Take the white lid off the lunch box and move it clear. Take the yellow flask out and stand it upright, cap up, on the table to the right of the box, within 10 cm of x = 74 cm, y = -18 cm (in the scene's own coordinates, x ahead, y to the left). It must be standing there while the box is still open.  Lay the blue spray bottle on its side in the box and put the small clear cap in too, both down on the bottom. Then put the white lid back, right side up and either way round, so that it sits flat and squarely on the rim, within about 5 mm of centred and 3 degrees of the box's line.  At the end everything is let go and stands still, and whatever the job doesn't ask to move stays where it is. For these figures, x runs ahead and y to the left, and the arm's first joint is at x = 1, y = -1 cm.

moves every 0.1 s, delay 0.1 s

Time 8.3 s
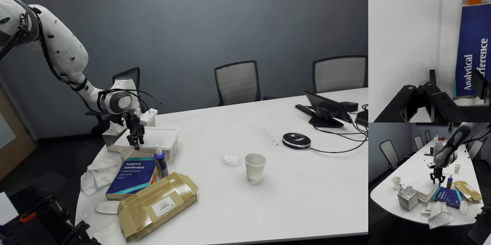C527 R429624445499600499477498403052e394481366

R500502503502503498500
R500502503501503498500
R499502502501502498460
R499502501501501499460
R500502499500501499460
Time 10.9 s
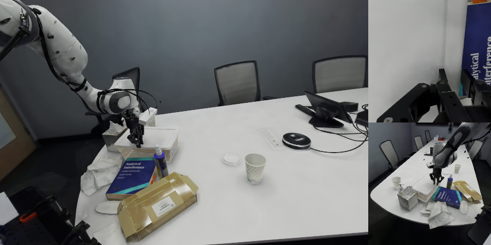C527 R429623447500600501475501403026e394480366

R501447491
R500440488
R500438480
R500439471
R502443458499500501490
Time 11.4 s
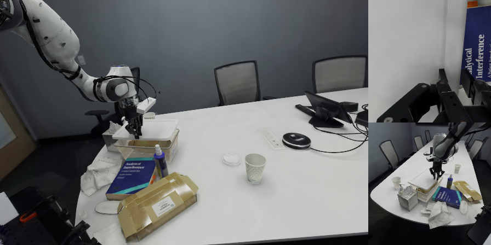C527 R430609448501600501475501403026e392472361

R504447446
R505459438500500501490
R505468435
R504476437
R504483439502497501490
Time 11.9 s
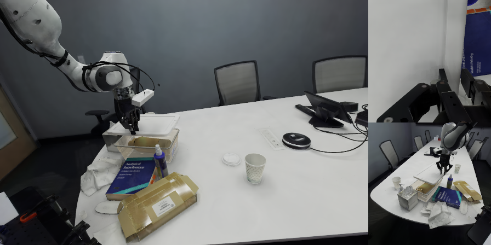C527 R432596433501600500472500404026e389460349

R504488441502497501490
R504490441503498502490
R502490455503498502490
R501490456503498502490
R501490455503498501490
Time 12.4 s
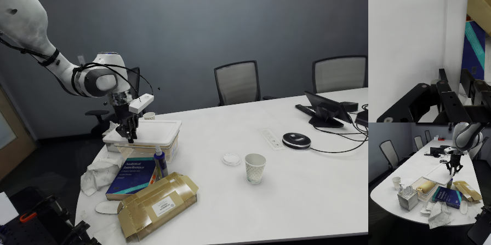C527 R435596414500600500472500404026e388454339

R502490450504498501490
R502490459504498501490
R502489457504499502490
R502489455504499502490
R503490450504499502490
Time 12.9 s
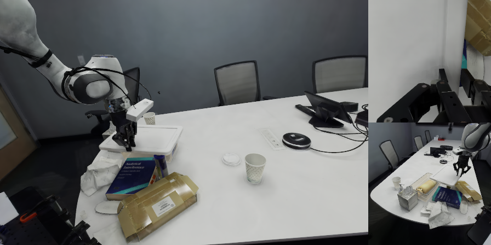C527 R436596400500600501472501404026e386450332

R503490459503498501490
R503491458503498501490
R502491457504498501490
R503492451504499501490
R502492460504499500490
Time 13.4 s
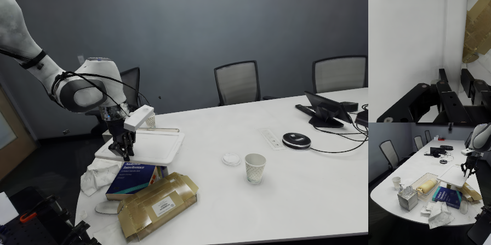C527 R438597386499600502471501404026e385448325

R503493458504499500490
R502495458504499500490
R503497452504499501490
R502496461504499501490
R503499461504498501490
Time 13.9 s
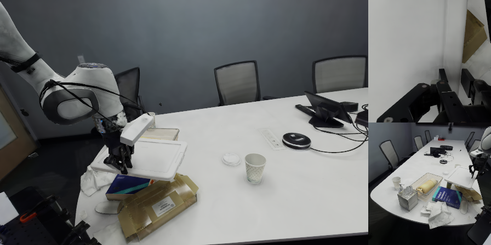C527 R440599370498600503470502405026e384446320

R503503461504498500490
R504507457504499500490
R502505465504499500490
R502513468503499500490
R503521471503498500490
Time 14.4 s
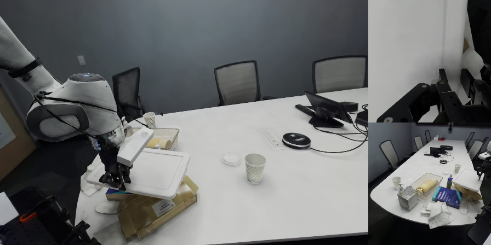C527 R441603356498600505470504405026e386447318

R504530469503498500490
R504525475
R503531482
R502536492
R503543497
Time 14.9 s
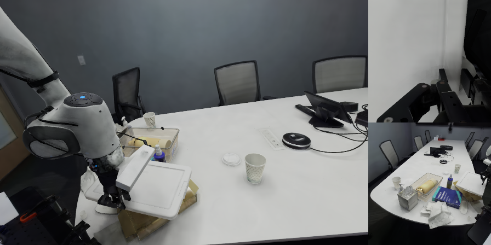C527 R441612348498600507469506405026e392450322

R504536499
R505538499
R506536500
R505533501
R505527501
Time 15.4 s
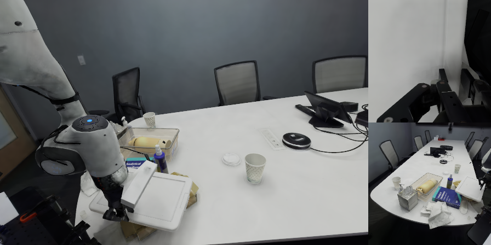C527 R440625347498600506470505405026e407458325

R505523501
R505519501
R505516501
R505513500
R505508500
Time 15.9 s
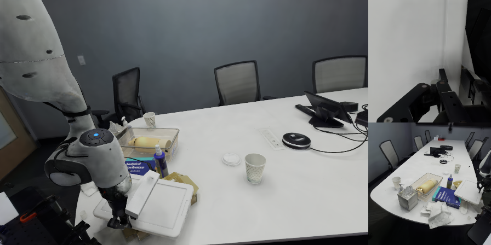C527 R440634348498600507469505405026e417466326

R504507499
R504506500
R504507499
R504508499
R504505499
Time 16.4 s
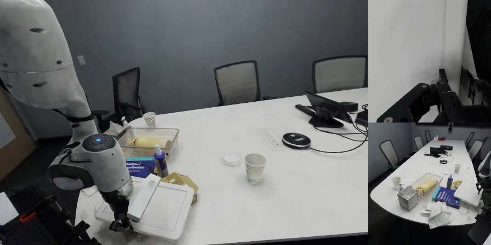C527 R441637348498600507469506405026e420470327

R504503499
R504502499
R504502499
R503502499501498500522
R503502499501498500522
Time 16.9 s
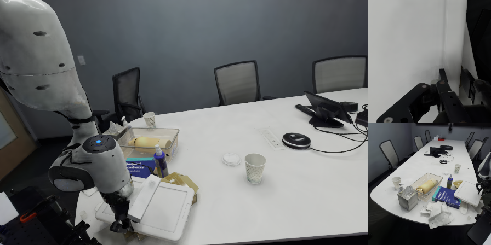C527 R441638348498600507469506405026e421470326

R503502499501498500522
R502501499500499500514
R501499499500499500505
Re499497496
hold
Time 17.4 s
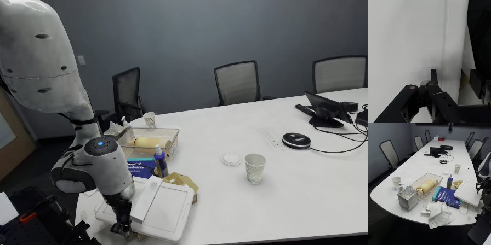C527 R442639348498600508471507404048e422471325

R499498498
R497498496
R496498496
R496498497
R497498497
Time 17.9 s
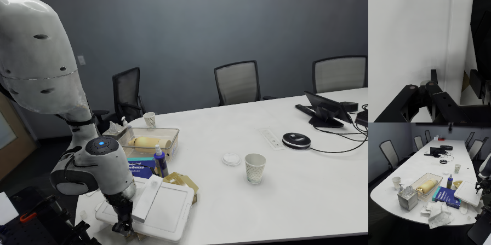C527 R442639348498600508472507404048e423471325

R497498498
R498498499
R499498501
R500498502
R501498502
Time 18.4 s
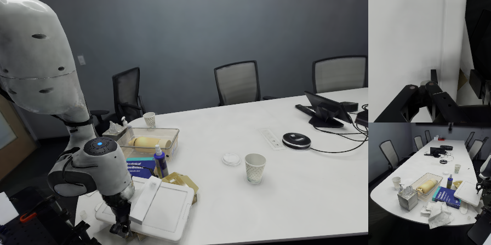C527 R441639347497600507471506405048e422471325

R502498502
R502498501
R502499501
hold
hold
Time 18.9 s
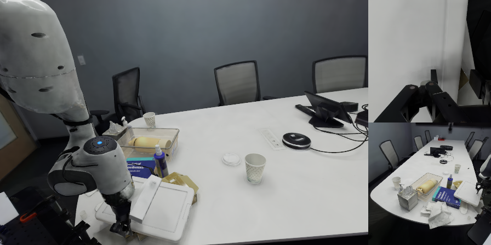C527 R442638347498600507471506404048e421470325

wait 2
R500488500
R500476500
R498455503
R497436506
R491428520500500500513e425442483
R486425533500501500513e420446483
R482442539499500500510
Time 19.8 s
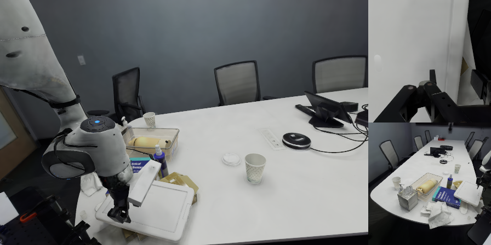C527 R442623352497600508471507404056e408459324

R481460540
R482476540
R487489529
R490497530
R493500534
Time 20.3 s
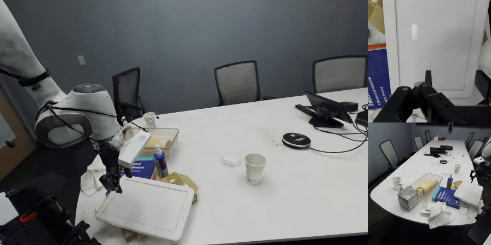C527 R436609367498600507472506404062e391449323

R493501542
R495503537
R494505540
R494507541498500501500
R493508547
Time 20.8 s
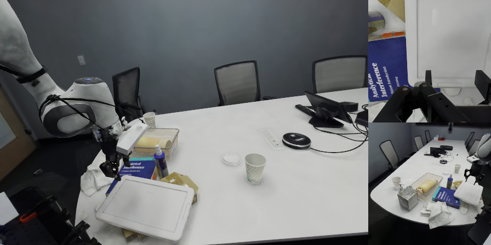C527 R432607379498600507472506404062e390450327

R495509539
R495509541
R495510542
R494509548
R495509540
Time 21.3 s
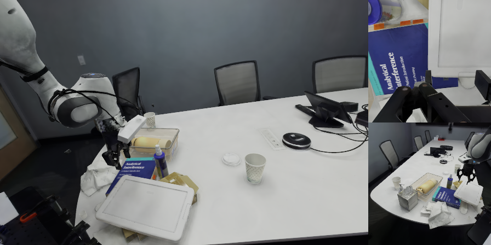C527 R428607394498600506472505404061e390452332

R494510542498500502500
R494510543
R493510549
R495510541
R494511543
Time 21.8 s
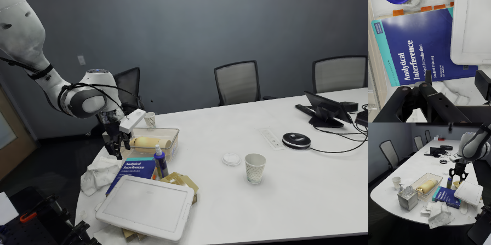C527 R424606408497600505472504404061e390455339

R494512544
R492511549
R494512542
R493512543
R493512545
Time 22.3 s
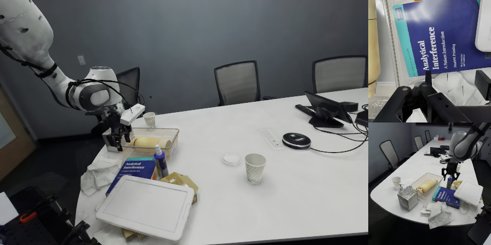C527 R421606422497600505472504404061e390458345

R492512550498500501500
R494512542
R493513544
R493514546
R491513551
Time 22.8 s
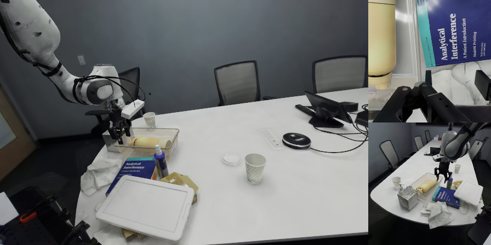C527 R417606436497600504472503404061e390463352

R493513543
R493514545
R492514546498500501500
R491514551
R493515544e506533527
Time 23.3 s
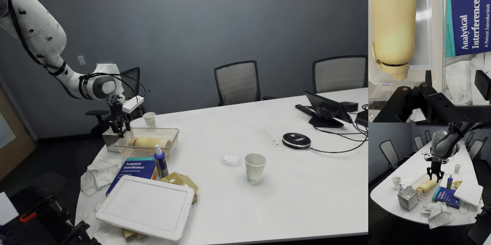C527 R414606450496600504472502404061e389469359

R492517546e505536528
R491518548
R487518553
R488517545499500502500
R486527543
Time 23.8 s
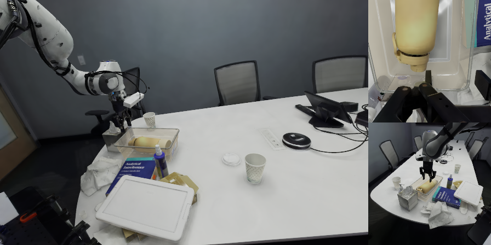C527 R411606464497600502472502404061e389477366

R486536541
R486542542
R489539535
R491541527
R493539520
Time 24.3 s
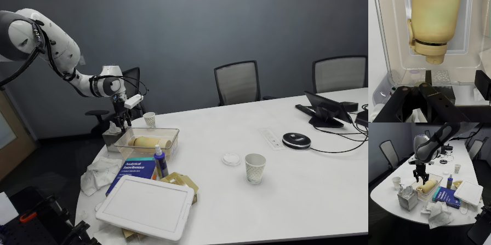C527 R407613476497600502472501404061e388488373

R495538515
R495535513
R495531512
R496525511
R496523510
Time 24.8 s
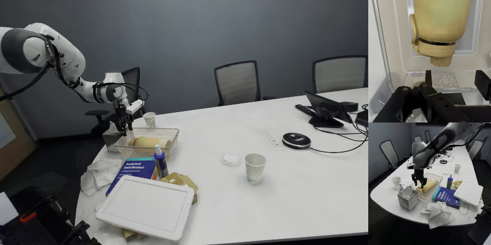C527 R405621478496600501472500404061e388496377

R497522509
R497523508
R497524507
R496525507
R497522508
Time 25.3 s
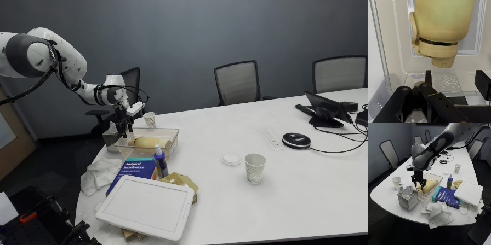C527 R405624479496600501472499404061e387498378

R497519508
R498517508
R499515508
R499515507
R499515507
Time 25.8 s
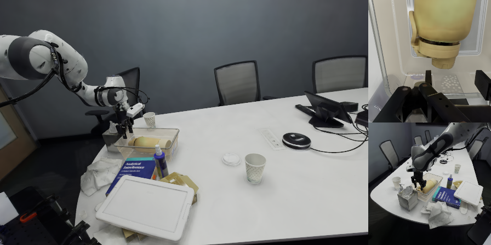C527 R404626479496600500472499404061e387500379

R498514506
R498510505
R499505504
R499500503
R499497501
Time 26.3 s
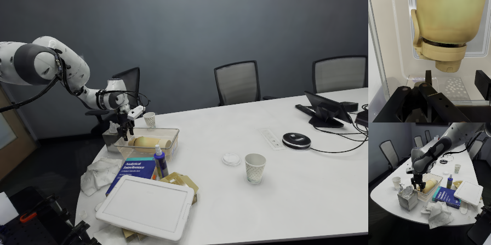C527 R404630481496600502472500404061e387504380

R499497500
R499498498
R498499498
R499499497
R499499497
R499499497
R499499497
R499499497
R500499497
R500499497
R500499497
R500498498
R500498498
R500498499
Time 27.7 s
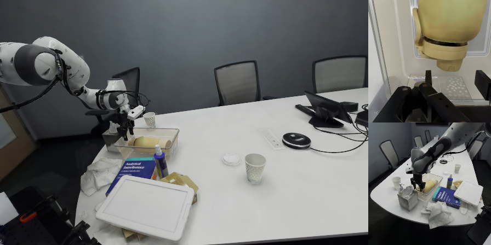C527 R404630481496600502472501404061e387504380

R500498499
hold
hold
hold
hold
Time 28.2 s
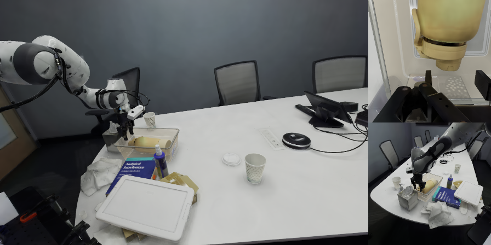C527 R404630481495600502472500404061e388504379

hold
R499508501499499500500
R498515501
R497523501
R497528502
R498526504
R500523508
R501520511
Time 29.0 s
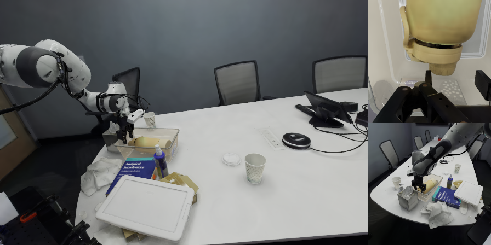C527 R402635478494600499472498404061e388506380

R502518512
R502517512
R502517512
R502517512
R503517512
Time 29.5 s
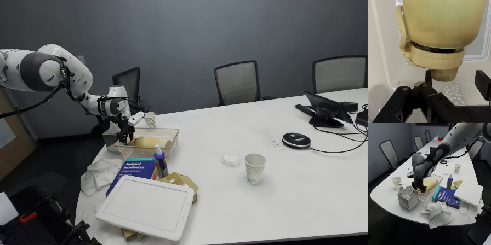C527 R402639478494600499472497404061e388509381

R503516512
R502513511
R502511511
R502510510
R502509510
